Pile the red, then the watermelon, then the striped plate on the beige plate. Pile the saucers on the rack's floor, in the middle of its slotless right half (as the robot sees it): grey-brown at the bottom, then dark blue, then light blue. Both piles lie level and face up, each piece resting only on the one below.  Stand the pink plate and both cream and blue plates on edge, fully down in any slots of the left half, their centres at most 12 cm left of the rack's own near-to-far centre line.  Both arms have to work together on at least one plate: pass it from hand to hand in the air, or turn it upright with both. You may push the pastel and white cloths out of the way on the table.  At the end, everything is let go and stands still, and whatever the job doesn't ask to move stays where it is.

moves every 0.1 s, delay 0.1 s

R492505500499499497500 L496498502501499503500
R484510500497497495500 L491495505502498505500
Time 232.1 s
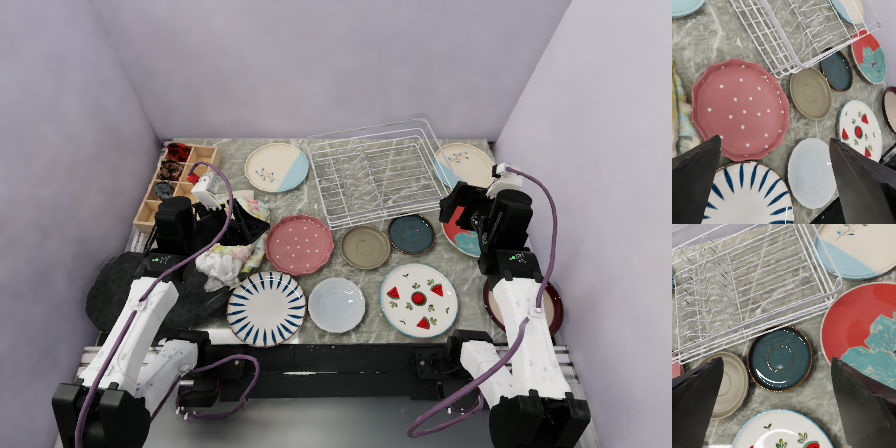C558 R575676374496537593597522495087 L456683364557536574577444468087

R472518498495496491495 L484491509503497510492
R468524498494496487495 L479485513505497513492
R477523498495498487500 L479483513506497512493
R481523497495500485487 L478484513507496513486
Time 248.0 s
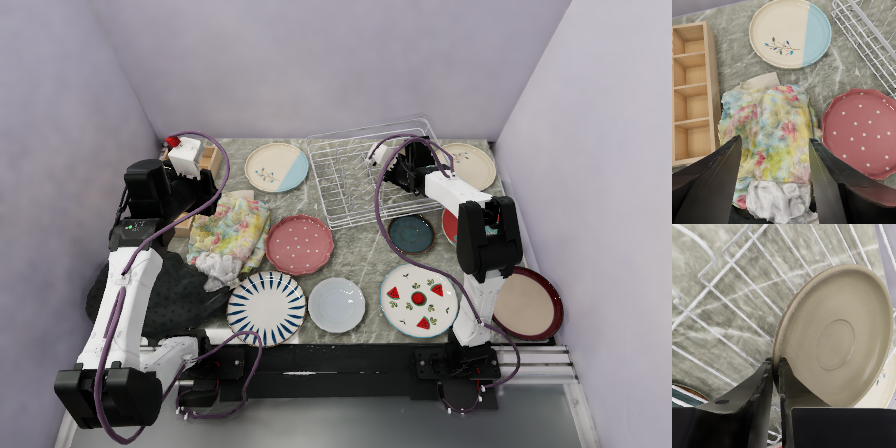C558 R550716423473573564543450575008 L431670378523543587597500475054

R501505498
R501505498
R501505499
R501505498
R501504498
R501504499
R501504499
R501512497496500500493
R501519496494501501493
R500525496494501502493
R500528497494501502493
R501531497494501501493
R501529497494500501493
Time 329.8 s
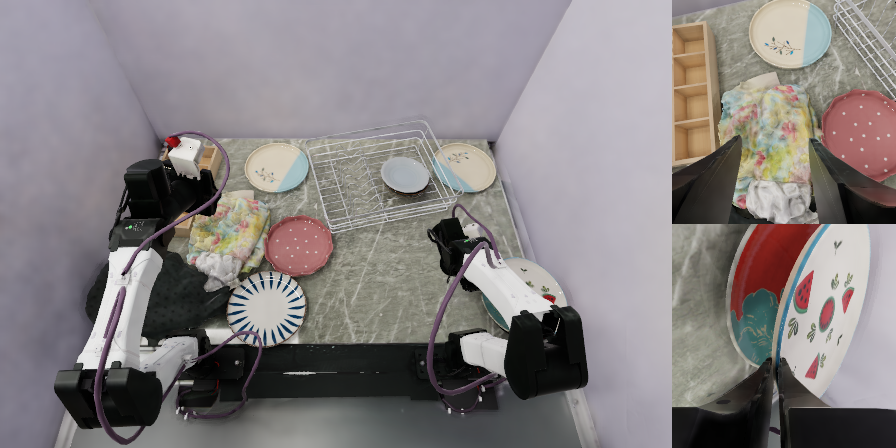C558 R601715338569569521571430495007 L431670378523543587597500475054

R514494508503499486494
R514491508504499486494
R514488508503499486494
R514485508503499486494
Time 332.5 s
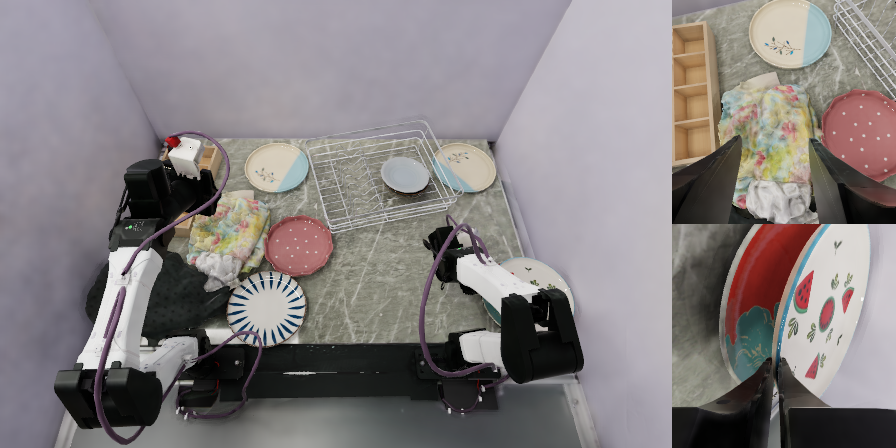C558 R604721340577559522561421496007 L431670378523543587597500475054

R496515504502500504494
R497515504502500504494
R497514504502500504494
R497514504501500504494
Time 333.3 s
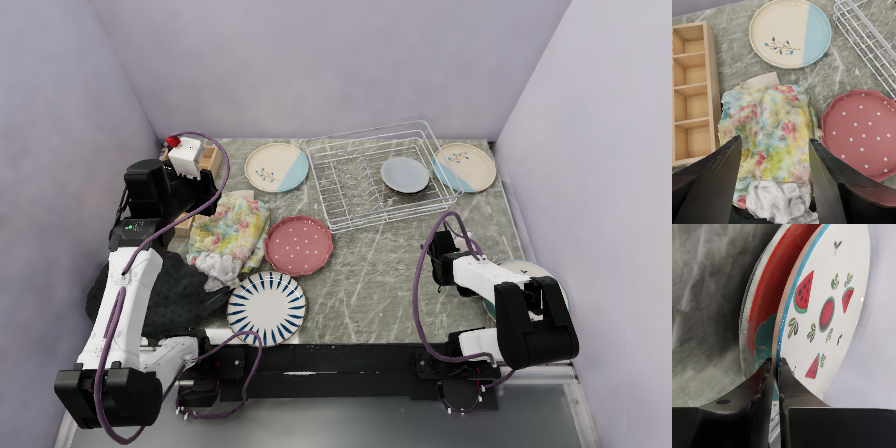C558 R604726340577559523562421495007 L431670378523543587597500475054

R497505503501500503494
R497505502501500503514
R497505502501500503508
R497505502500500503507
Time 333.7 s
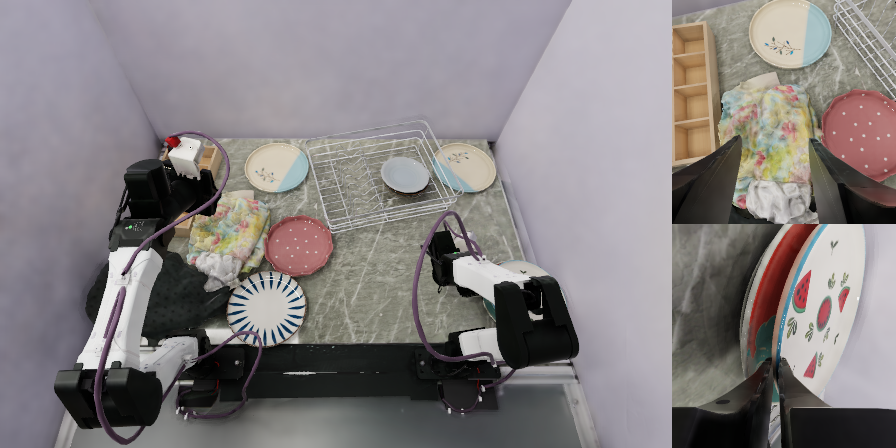C558 R604726340578558523561421495012 L431670378523543587597500475054

R496506502500499504500
R496506501500499504500
R496505501500499504500
R496505500500499504500
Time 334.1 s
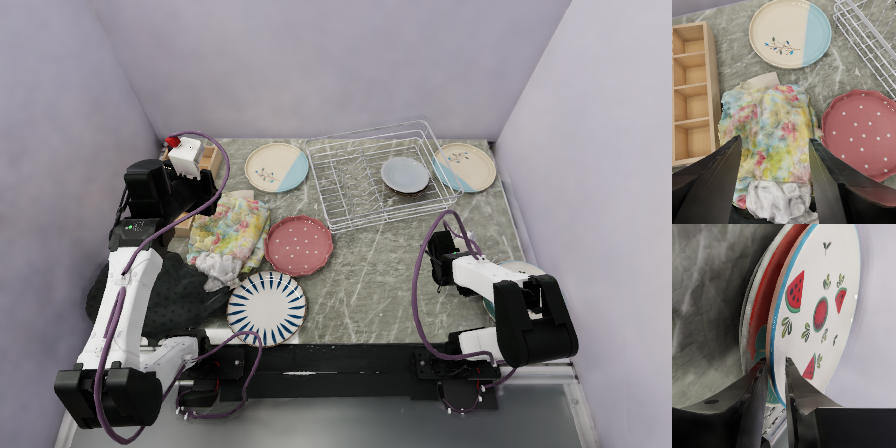C558 R604726341578558524561421494016 L431670378523543587597500475054

R497505500499499504500
R497504500499500504500
R498503500
hold
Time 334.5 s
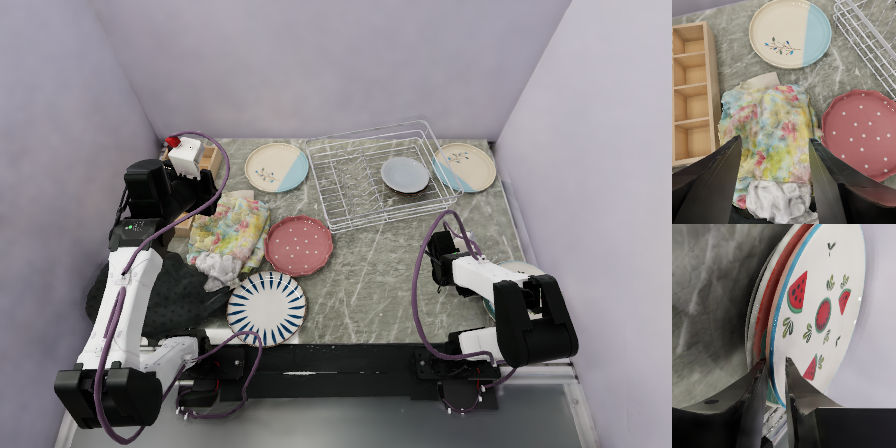C558 R604727341576560524563422495015 L431670378523543587597500475054

hold
hold
hold
hold
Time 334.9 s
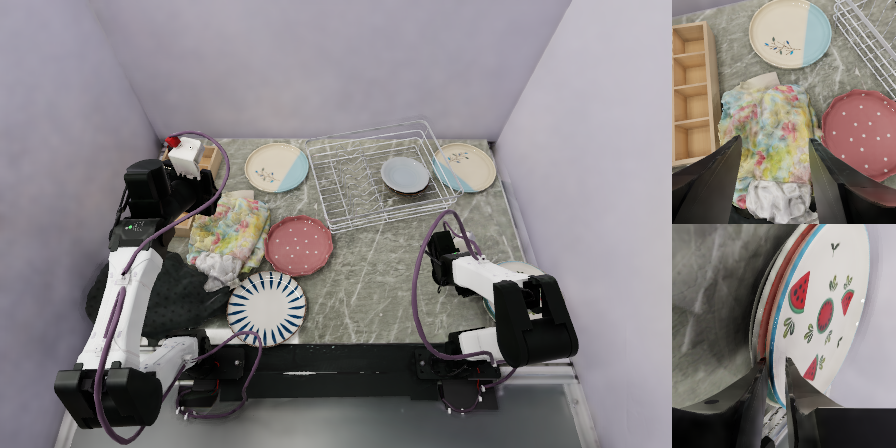C558 R603728341575561524564423495015 L431670378523543587597500475054

R498497501
R496495501
R492491501
R489488502
R484482504
R482479504
R476483499502497499500
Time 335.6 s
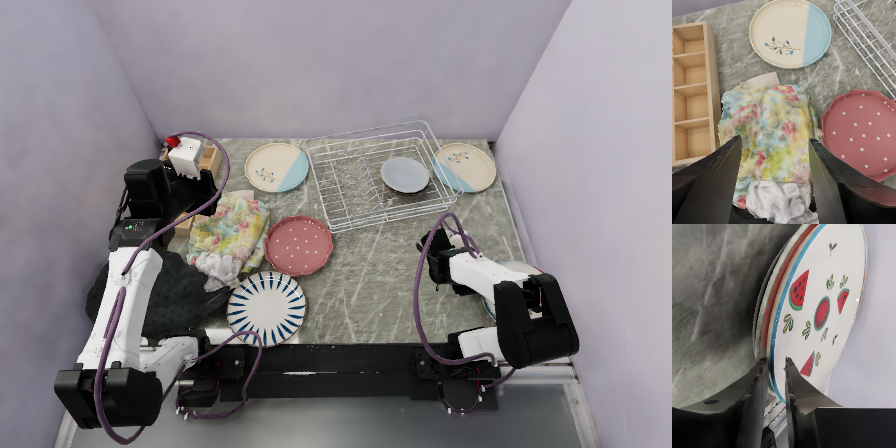C558 R600725342574562525565424496015 L431670378523543587597500475054

R472489493501493498500
R465495486500488498500
R461495484501486498500
R466495485502488498500
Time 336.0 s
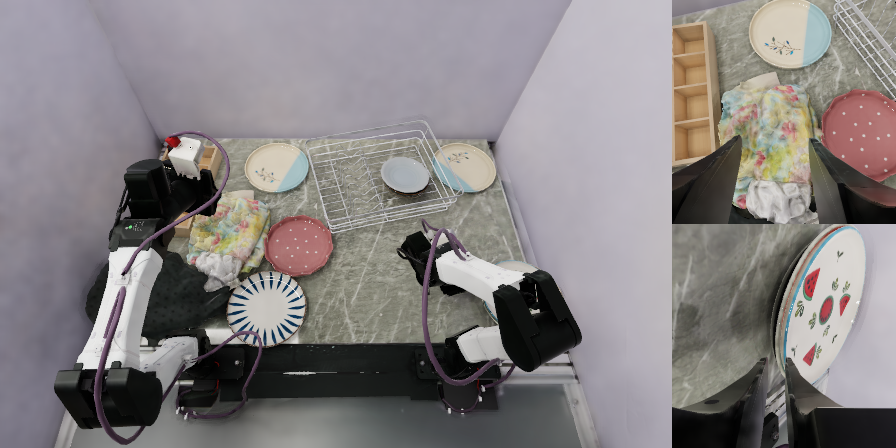C558 R590722341571562534565424504015 L431670378523543587597500475054

R466495484503489499500
R465496484503489499500
R467496486503490499500
R465496486502489500500
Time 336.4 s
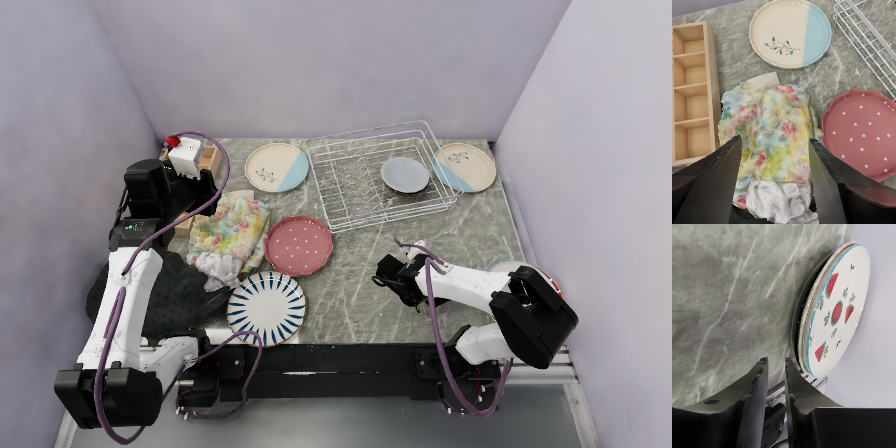C558 R577722338564561548562423515015 L431670378523543587597500475054

R465496484502489500500
R467497484501489501500
R465498482501489501506
R465498480500489500506
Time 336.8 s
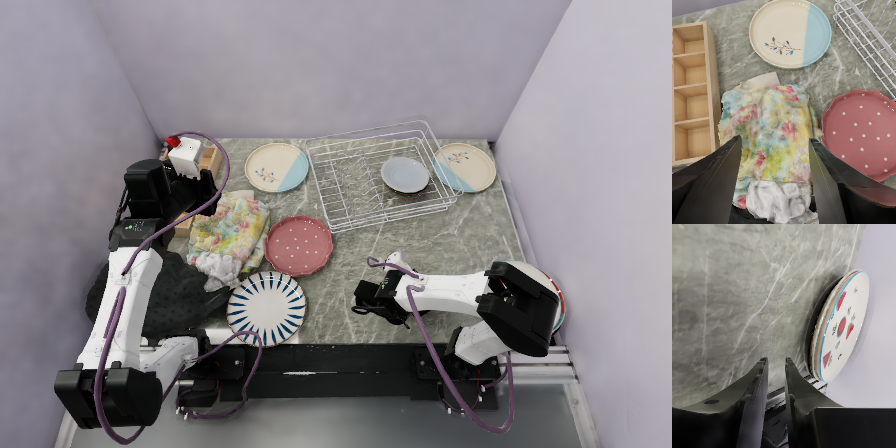C558 R565721335554559560558422524016 L431670378523543587597500475054

R466498481500489500505
R465498480500489499500
R466498480500489499500
R468498481500489498500
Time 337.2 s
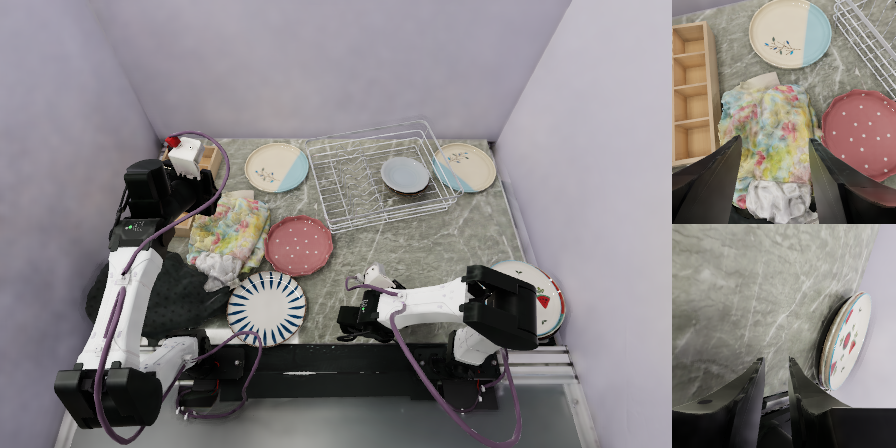C558 R553721331543558569554422532020 L431670378523543587597500475054

R466498480500488498500
R466498480500487498500
R467498481500488498505
R466498481500487498507
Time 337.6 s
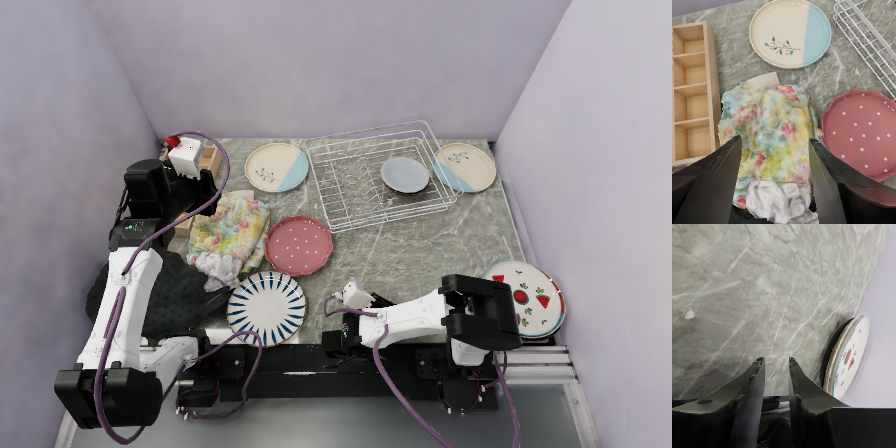C558 R541722326531558575548422540021 L431670378523543587597500475054

R465497481500486497505
R466497483501486497500
R463496482501484496500
R462496483502483496500
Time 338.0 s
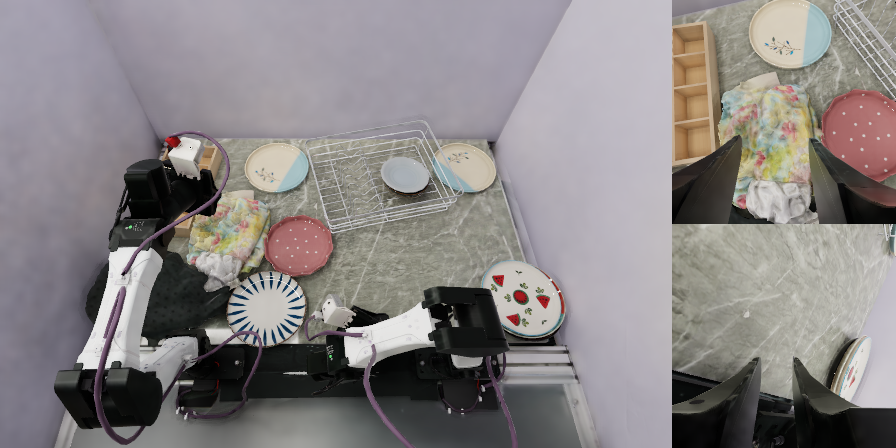C558 R529722320520558579543423547026 L431670378523543587597500475054

R462496485503482496500
R459496485503481497505
R457497484504481497505
R456497485504482498500
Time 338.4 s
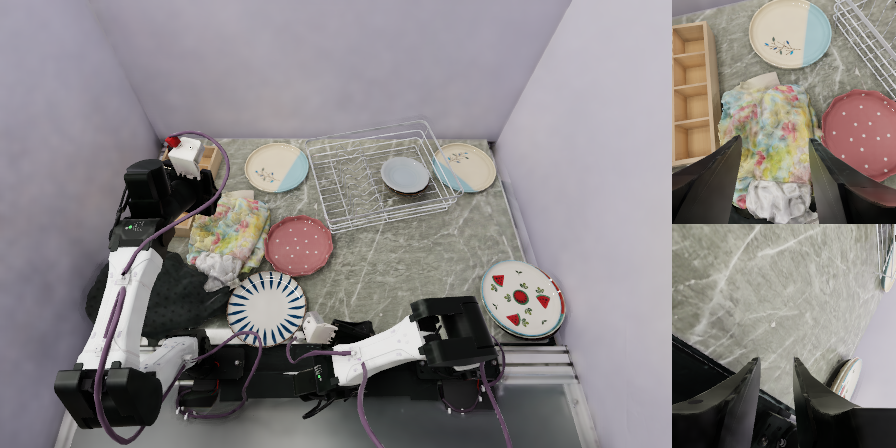C558 R518722315508558581532422553029 L431670378523543587597500475054

R454497483504481499500
R454497483504480499500
R455496484503481499500
R452497482503480499500
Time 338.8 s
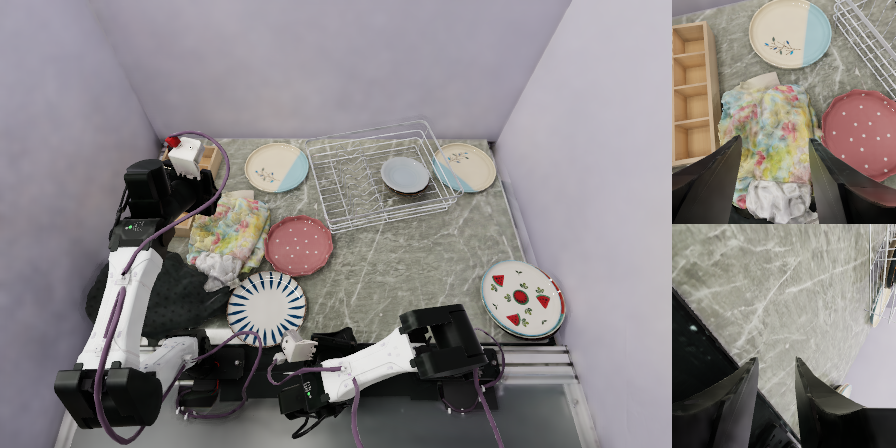C558 R506722310495557582522421557031 L431670378523543587597500475054

R451498482503480499500
R453499482504481500500
R451500480504480500500
R450500479503480501500
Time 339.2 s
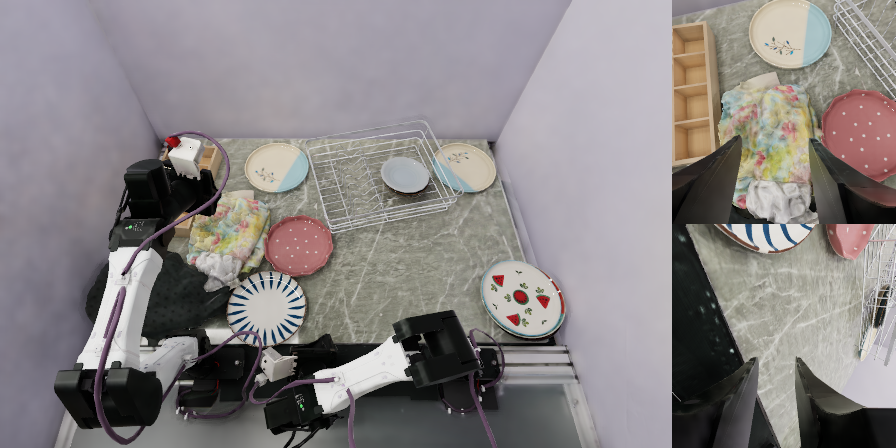C558 R494722306481557580510420559031 L431670378523543587597500475054

R451500480503481501500
R449502478503480502500
R447504477502480502500
R448505476502480502500
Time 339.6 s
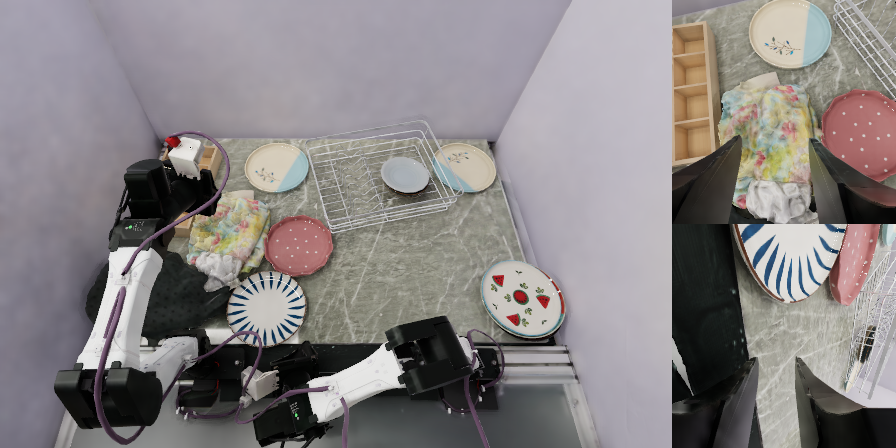C558 R482723302469556576498419559031 L431670378523543587597500475054

R450506476501482503500
R455506477500483503500
R463505479499487503500
R472507487498490503500
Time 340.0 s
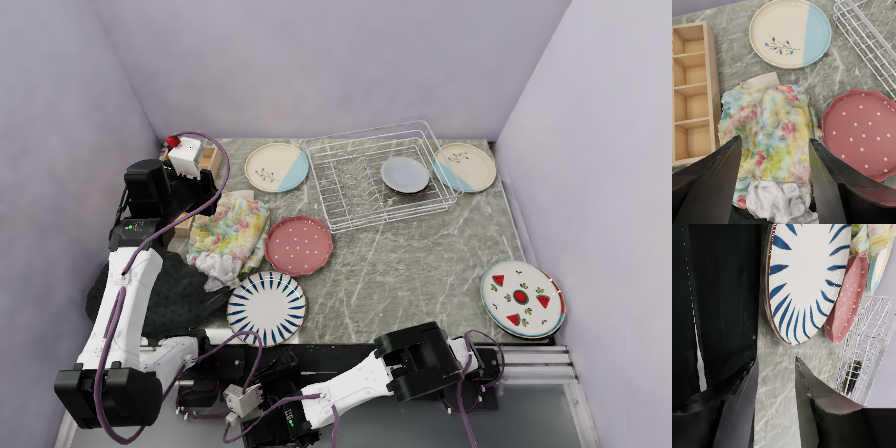C558 R471725298458554572488417555031 L431670378523543587597500475054

R479509494497494503500
R484510498497496503500
R488512501497497502500
R492514503497498501500
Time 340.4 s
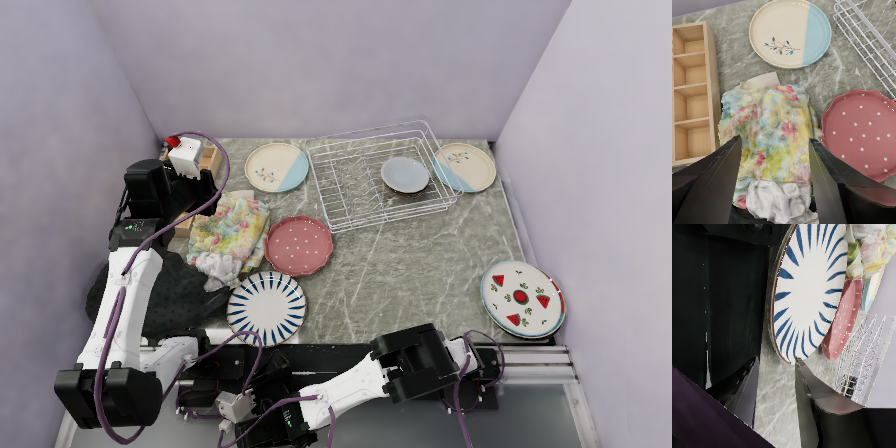C558 R466725297452553570486417554031 L431670378523543587597500475054

R494515504497498501500
R496517504497498500500
R496517503497498500500
R496516502497498500500
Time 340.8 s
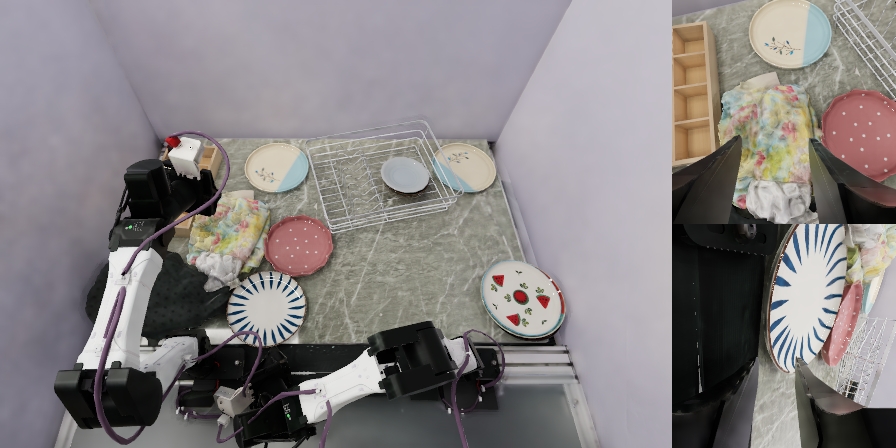C558 R465726300452553570487417554031 L431670378523543587597500475054

R497515499
R498513498
R498512496
R499512496
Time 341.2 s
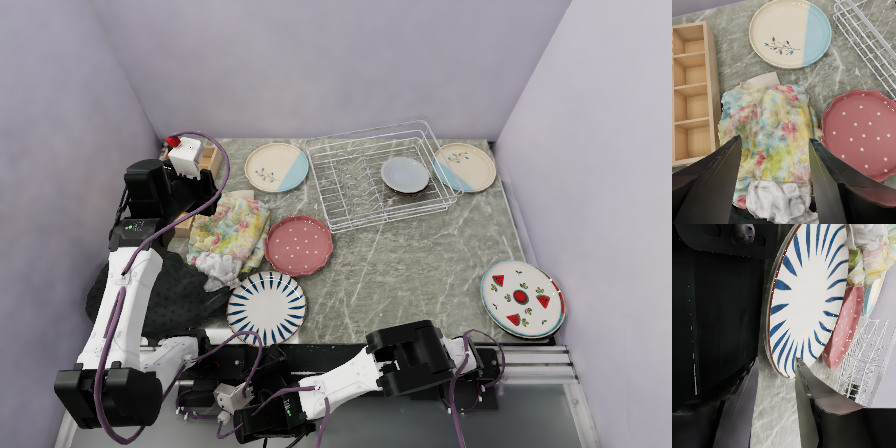C558 R464727301452553569486417554031 L431670378523543587597500475054

R499512496
R499512496
R500511497
R500507497
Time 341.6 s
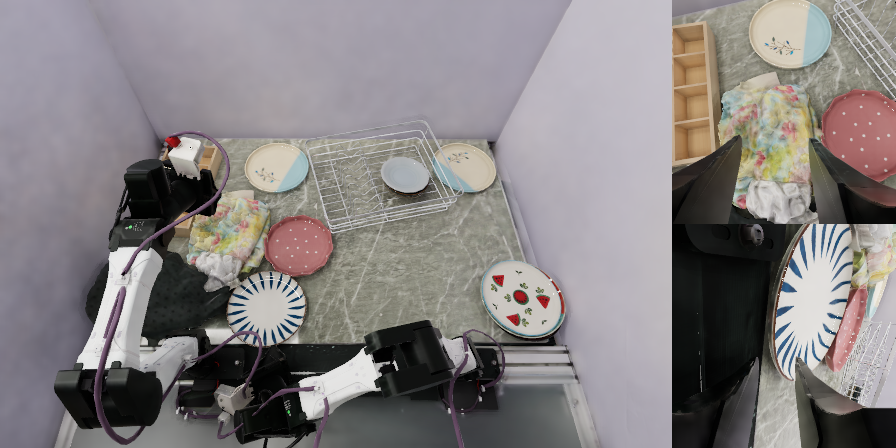C558 R464729300451554568486418555031 L431670378523543587597500475054

R499503498
R498499499
hold
hold
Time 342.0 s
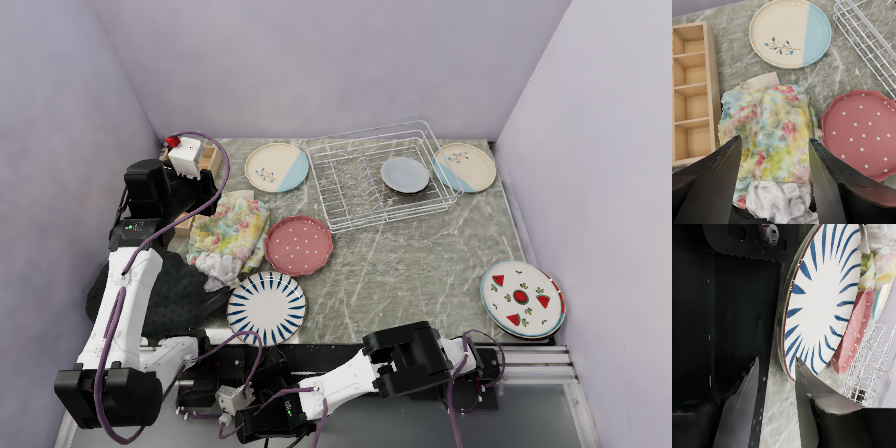C558 R464731300451555567485419556031 L431670378523543587597500475054

hold
R499500503501501501500
R499501506
R498504510
R498506513
R499507513
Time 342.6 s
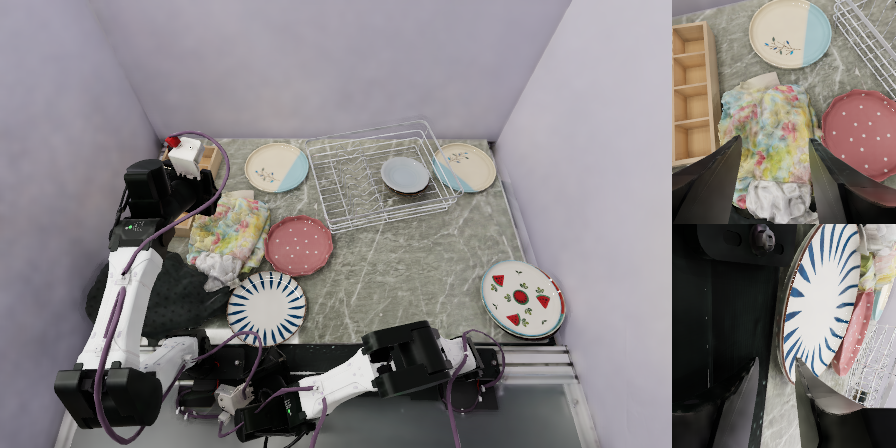C558 R463731301450555568487418556031 L431670378523543587597500475054

R499507510
R498506508
R498506507
R499505506
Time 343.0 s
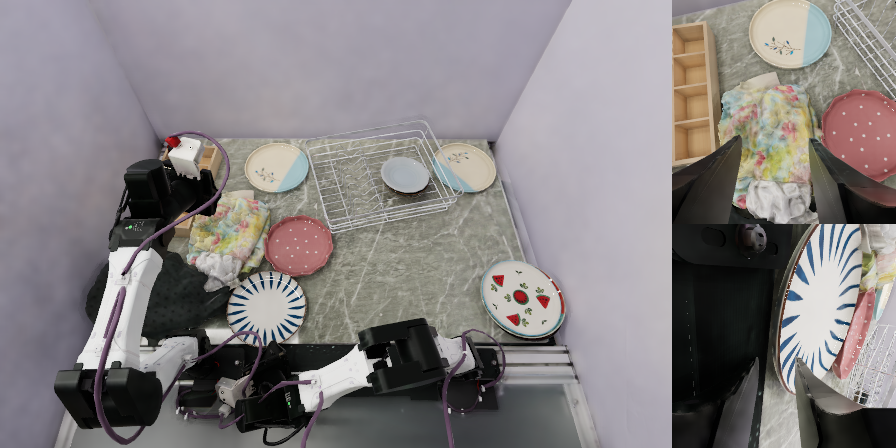C558 R463733304451554568487418556031 L431670378523543587597500475054

R500505506501499499494
R500506507501499499494
R500506507501500499491
R500505506501500499495
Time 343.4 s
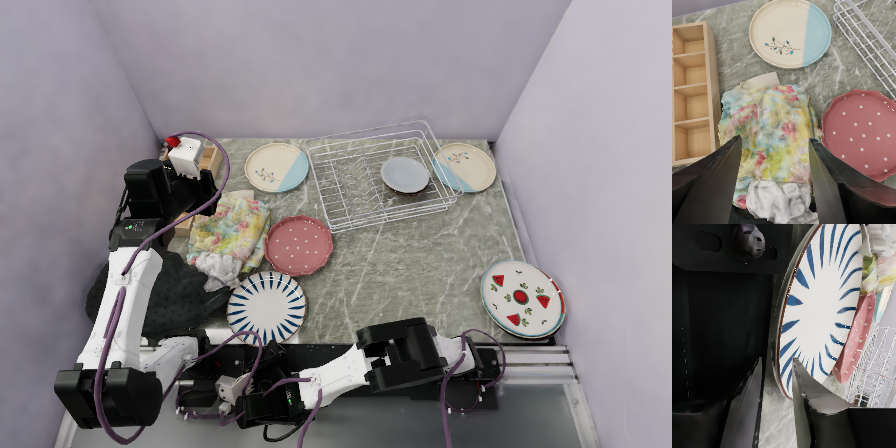C558 R462733305450554568487418556025 L431670378523543587597500475054

R501504503
R501503501
R502503501
R502503501
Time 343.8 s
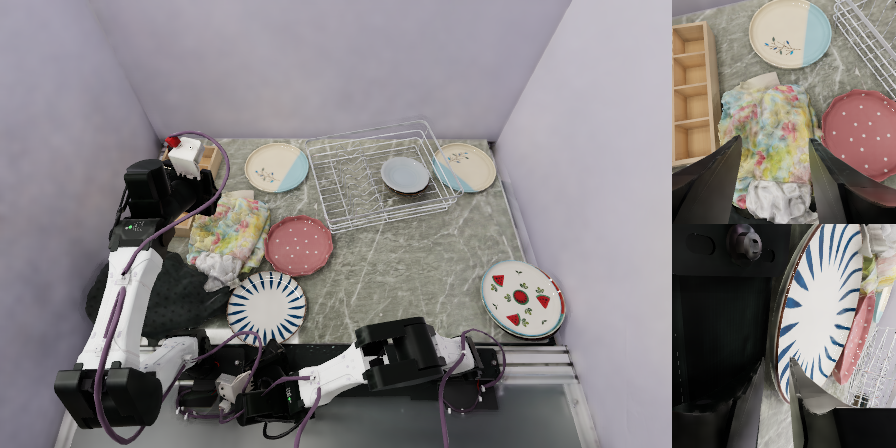C558 R462734306450553568488418555022 L431670378523543587597500475054

R502502501
R502502501
R502502501
R502502501
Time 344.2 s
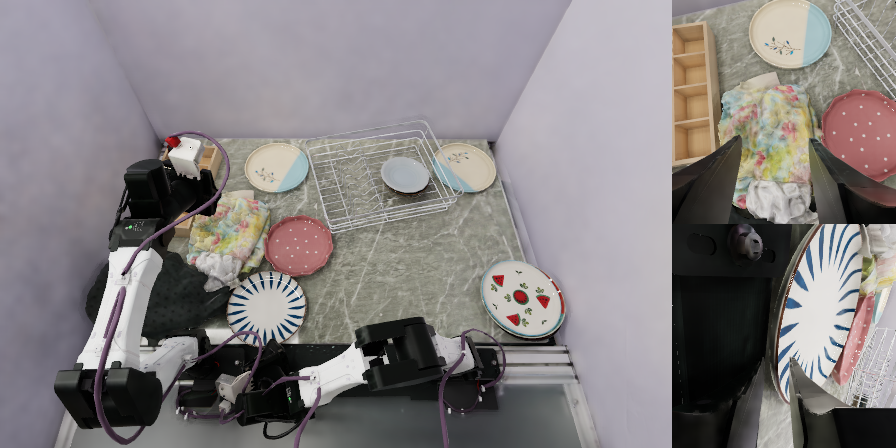C558 R462734306450553568487417555021 L431670378523543587597500475054

R501502500
R501501500500500499494
R501501499500500500494
R501501500499500500495
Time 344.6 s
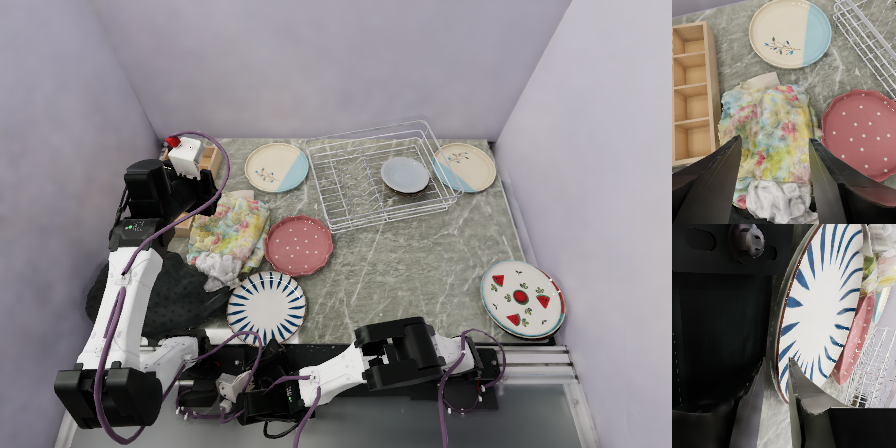C558 R462735307451554569486417555018 L431670378523543587597500475054

hold
hold
R499498499
R500498499499500500485
R500498499500500500485
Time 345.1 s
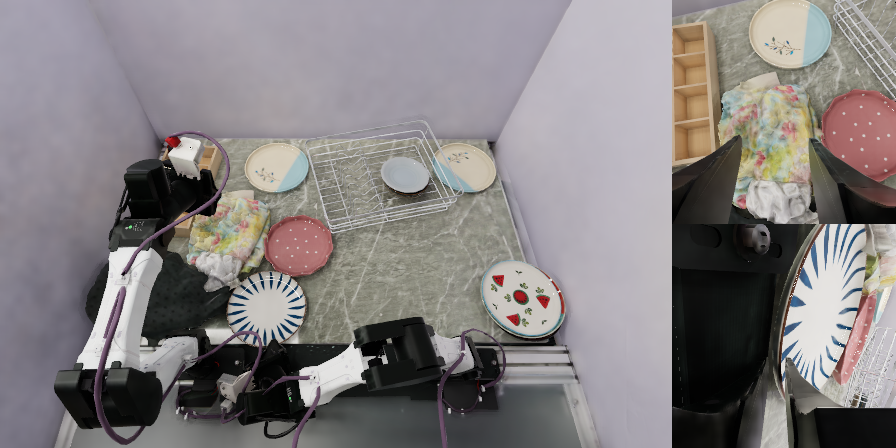C558 R462735307451554568486418555012 L431670378523543587597500475054

R500498500500500501492
R500499499499500500495
R500499499499500500495
R500499499499500500495
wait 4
R500495499
R501490499
R504481498
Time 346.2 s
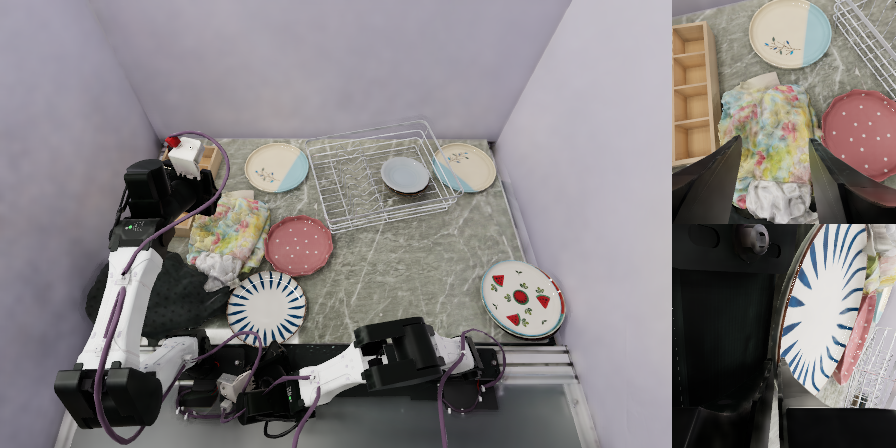C558 R462735307451554568486418555006 L431670378523543587597500475054

R506472497
R514460493
R520449490503500502495
R526446487505503504495
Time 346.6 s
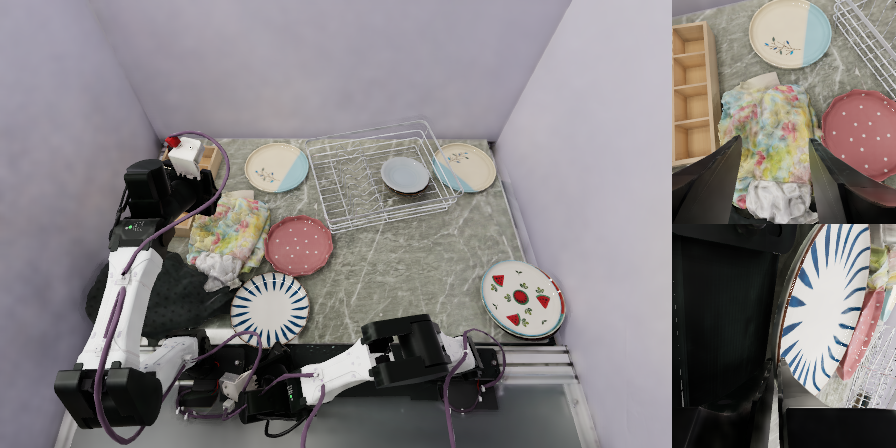C558 R466733305453560565483422560006 L431670378523543587597500475054

R528445487508506507495
R532448493509511509495
R538451502511515508495
R543452510513518508495
